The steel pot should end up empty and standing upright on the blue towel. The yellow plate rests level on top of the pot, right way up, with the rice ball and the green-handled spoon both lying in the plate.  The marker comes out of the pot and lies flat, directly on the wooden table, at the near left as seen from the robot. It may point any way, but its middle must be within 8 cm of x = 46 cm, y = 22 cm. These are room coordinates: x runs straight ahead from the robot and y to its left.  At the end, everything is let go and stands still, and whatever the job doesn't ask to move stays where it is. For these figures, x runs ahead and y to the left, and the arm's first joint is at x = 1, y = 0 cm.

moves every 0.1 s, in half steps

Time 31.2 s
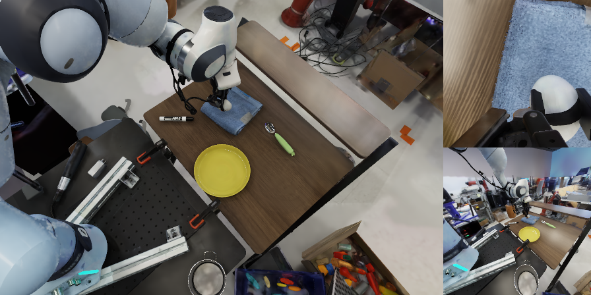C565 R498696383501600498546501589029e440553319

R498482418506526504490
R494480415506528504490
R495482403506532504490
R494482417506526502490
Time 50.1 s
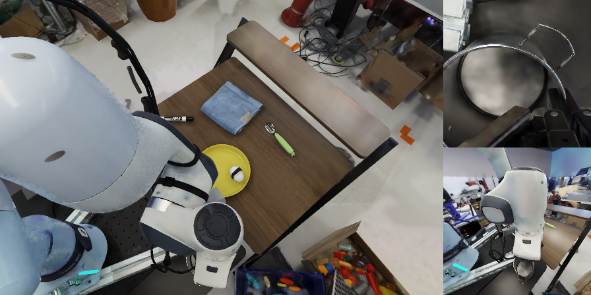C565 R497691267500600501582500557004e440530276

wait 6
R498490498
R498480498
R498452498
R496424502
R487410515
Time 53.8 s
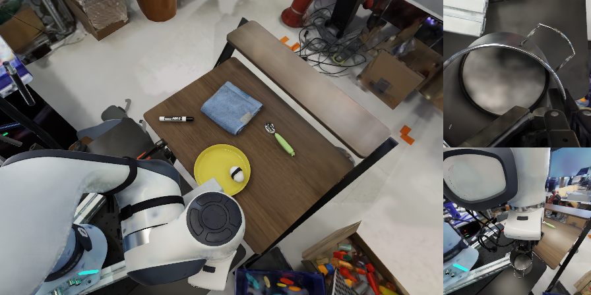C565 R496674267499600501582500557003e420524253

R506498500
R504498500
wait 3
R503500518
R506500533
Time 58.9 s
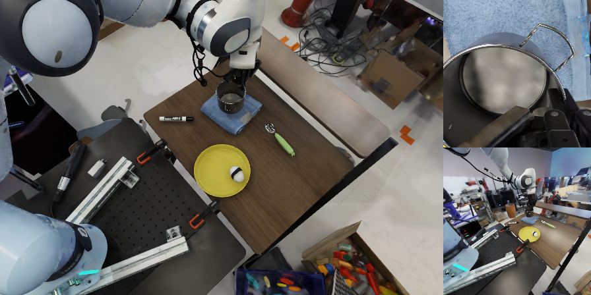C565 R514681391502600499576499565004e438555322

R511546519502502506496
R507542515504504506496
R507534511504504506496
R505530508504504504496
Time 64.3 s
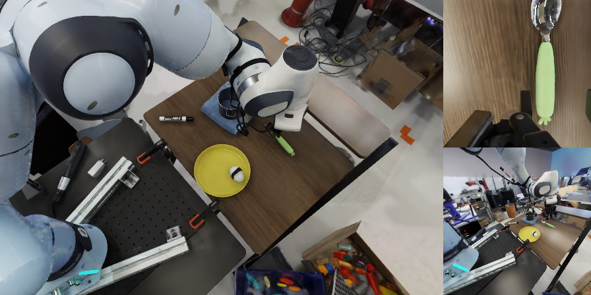C565 R547691355511599507582487556045e455558312

R503508486504500500500
R503508486
R505508486502502498500
R501506488
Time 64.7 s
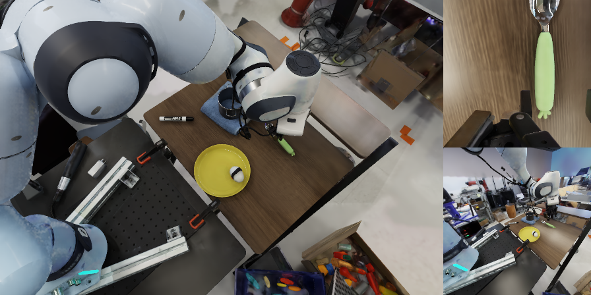C565 R549692353511599507582486556045e456559312

R499506490
R497506492
R494504494
R494504494
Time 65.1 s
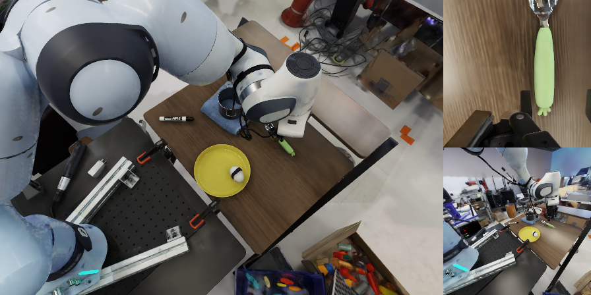C565 R550692352512599507582486555045e456559312

R494502496
R494502496
R492502497
R492502497
R494500498
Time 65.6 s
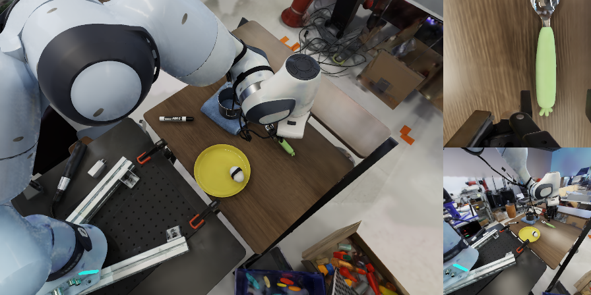C565 R549693352512599507582486555045e456559311

R494498498
R496496500
R496496500
R498494500
R498494500
R498494500
R498494500
R498496500
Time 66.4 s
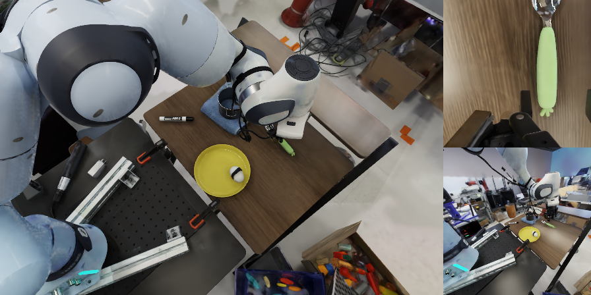C565 R549693352512599508582486555045e457559311

R496498500
hold
hold
hold
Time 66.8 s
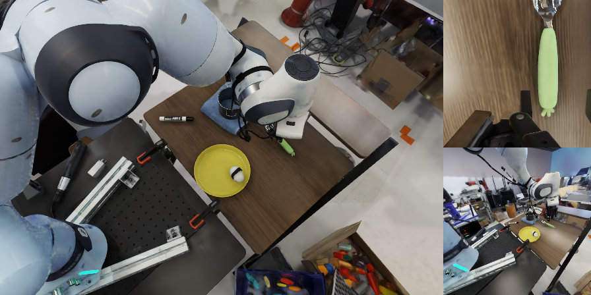C565 R549693352512599508582486555045e456559311

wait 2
R502512502
R504524502500498500500
R508548505500496500500
R513562507
R519568508500496498500
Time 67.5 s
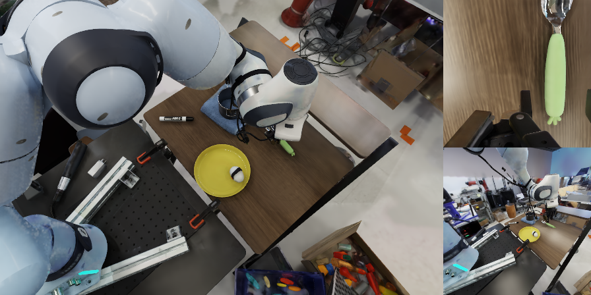C565 R547696352510599509581487557045e458560311

R523568510
R527562512
R529554514
R527542514
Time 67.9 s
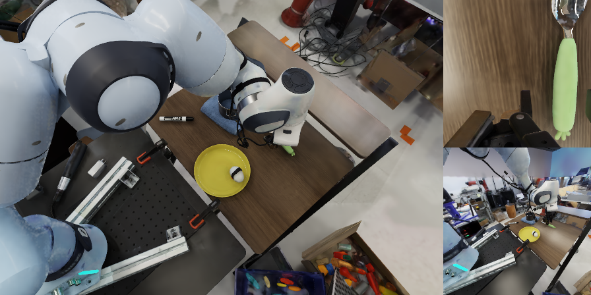C565 R548703352510599509581487557045e460564312

R527536514
R525536512
R525536512
R523536512
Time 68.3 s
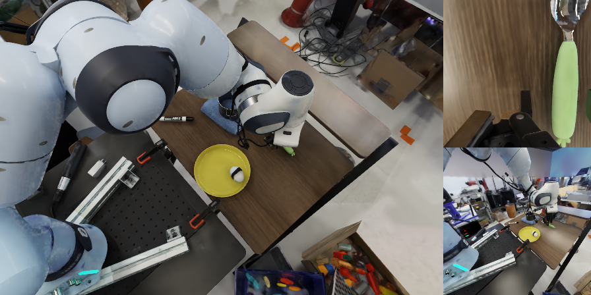C565 R548705352510599509581487557045e461566312

R523538510
R523534510
R523532510
R521526510
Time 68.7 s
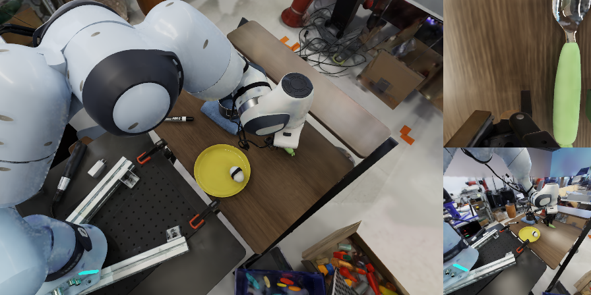C565 R549707353510599509581487557045e462568313

R521524510
R519520510
R519520510
R517518507
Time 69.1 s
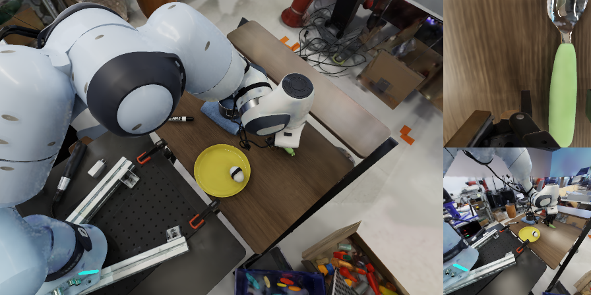C565 R550708353511599509581486557045e463569313

R512516505
R508508503
R504502502
hold
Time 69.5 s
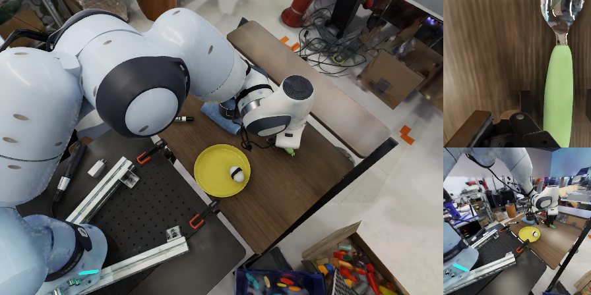C565 R551711354512599509580486558045e464572314

R498494498
R496496498
R496496496
R496496496
R496496496
R496496496
R496496498
R496496498
R496496498
R496496498
R496496498
R496496498
R496496498
R494496498
R494498498
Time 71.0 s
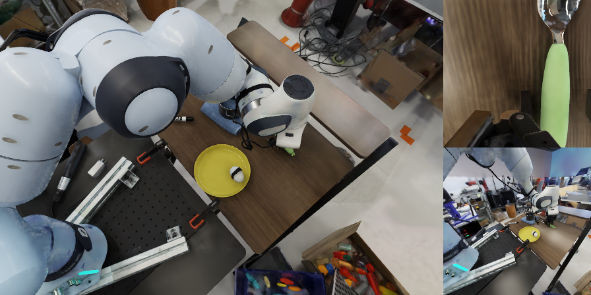C565 R552710354512599509581485557045e464572314

R496498498
hold
hold
hold
hold
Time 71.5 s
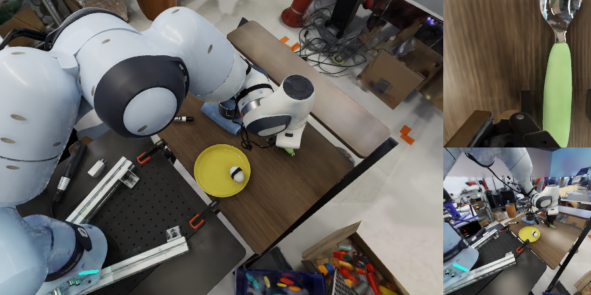C565 R551710354512599509581485557045e463571314

R498502500500498502460
R498502500500500502460
R498502500500500502460
R500500500500500500466
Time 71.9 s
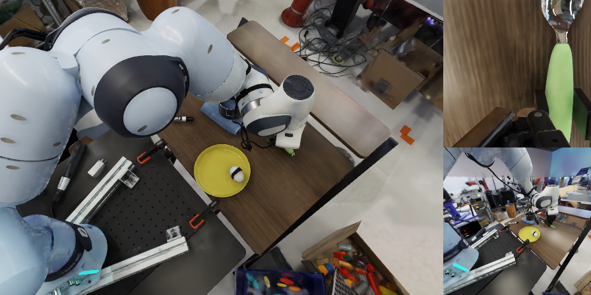C565 R551710354511599509581486557021e463571314

R500500500500500500476
R500500500500500500481
R500500500500500500482
R500500500500500500482
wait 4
R498486500
R498470498
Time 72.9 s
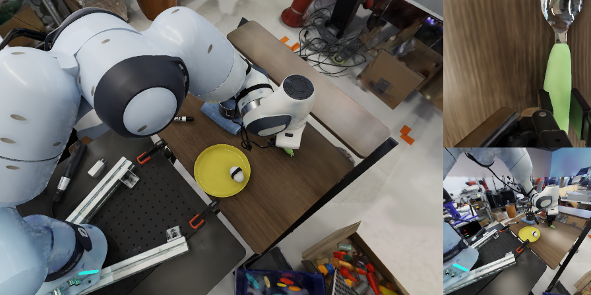C565 R551709354511599509581486557018e463571314

R494444496
R490422493
R487422491
R485432491
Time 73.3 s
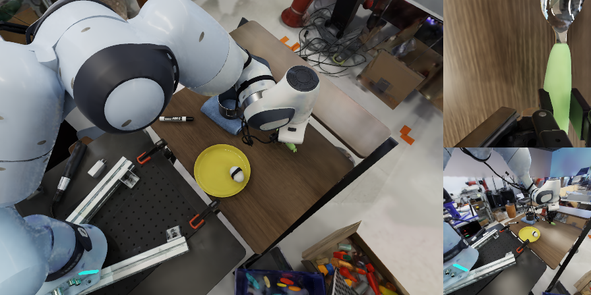C565 R551700354511599510581485557018e461565312

R487458491
R489480489
R495496490
R497502492
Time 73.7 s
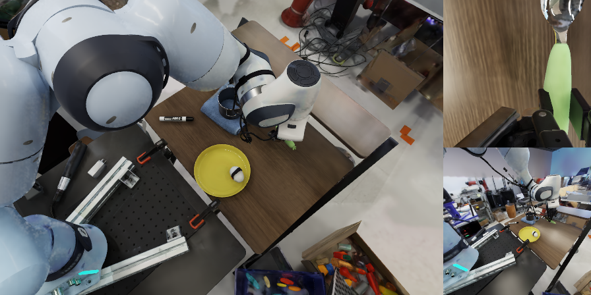C565 R549696353510599510581486557018e459561311

R500500494
R502498496
R504498496
R504498498
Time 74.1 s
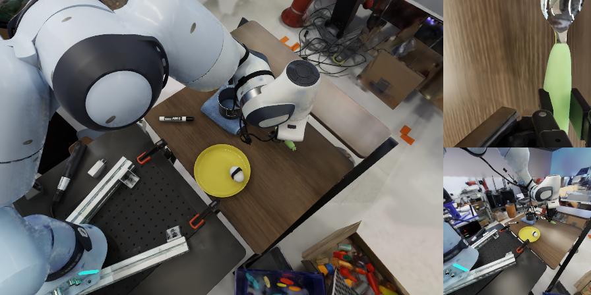C565 R549696353511599509580486558018e459561311

hold
hold
hold
hold
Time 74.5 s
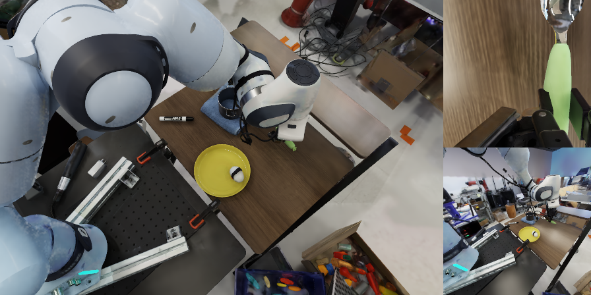C565 R550696353511599509580486558018e459561311

hold
hold
hold
hold
R490500495500504500490
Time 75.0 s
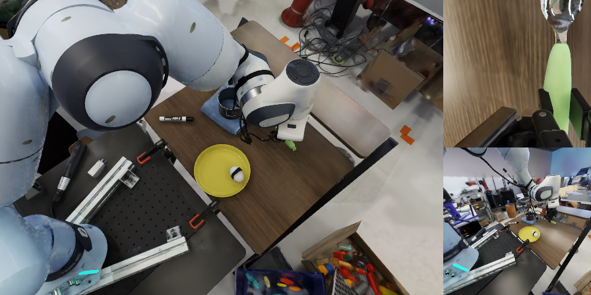C565 R550696353511599509581486557018e458561311

R479498488500510500490
R454494474500522500490
R433490465500530498490
R434490469500528498490
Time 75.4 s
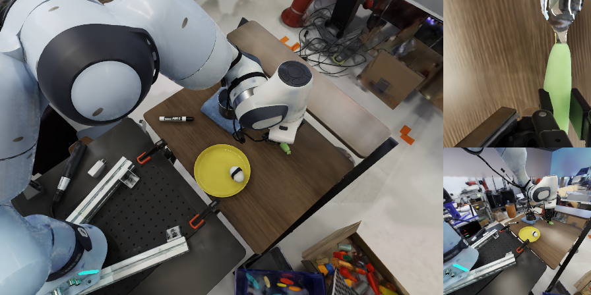C565 R544696349512599506586487549018e455558311

R424486466502532498490
R419484462504536498490
R427484462504534498490
R423484460504536500490
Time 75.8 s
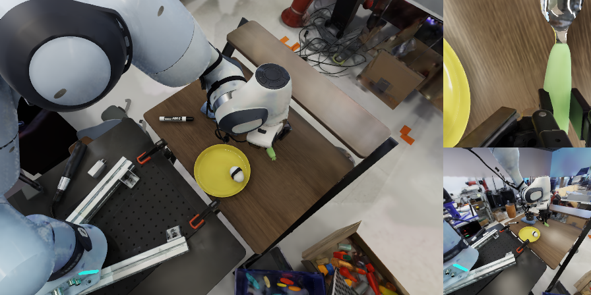C565 R534695344513599503593487534018e449552312

R419482458504538500490
R429482464504534498490
R425482464504536498490
R421482462506540498490
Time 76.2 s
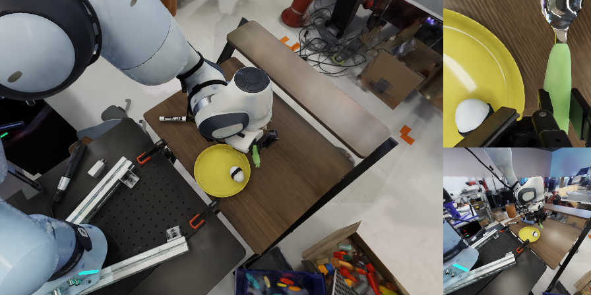C565 R522694338513599500598487517018e442547311

R430482467506536498490
R429482464506536496490
R427482462506536496490
R429484464504534496490
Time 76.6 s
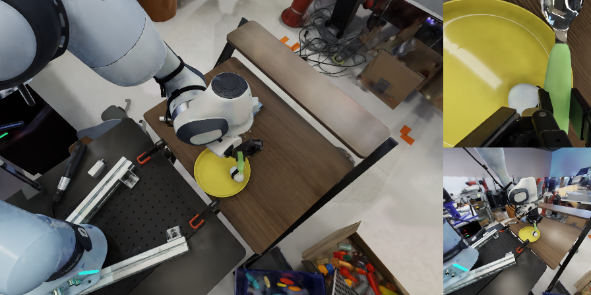C565 R511693332513599498599487500018e436543309

R425490464504540496490
R423496464506544496490
R446498476506534496490
R456510477506532496490
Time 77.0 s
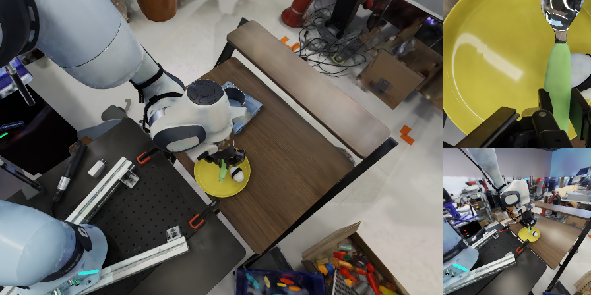C565 R499695327512599495597487482018e430540309

R465518479506532496490
R477516486506526496490
R486526495504516496490
R496532500504510496490
